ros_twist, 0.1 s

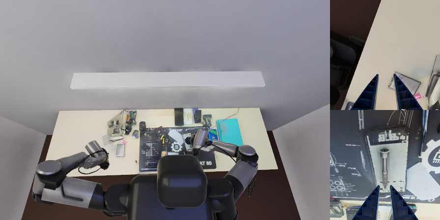R 370 -198 54, 26 3 -97, -12 99 0, 18. L 197 417 126, -7 15 -99, 90 44 0, 26. Camera 61 28 1272, 42 -2 -91, -1 -100 2

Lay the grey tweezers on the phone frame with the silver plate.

right_twist: {linear: {x: -0.235, y: 0.114, z: -0.043}, angular: {x: -0.05, y: 0.60, z: 0.29}}
right_gripper: {position: 0.018}
left_twist: {linear: {x: 0.000, y: 0.000, z: 0.000}, angular: {x: 0.00, y: 0.00, z: 0.00}}
left_gripper: {position: 0.026}
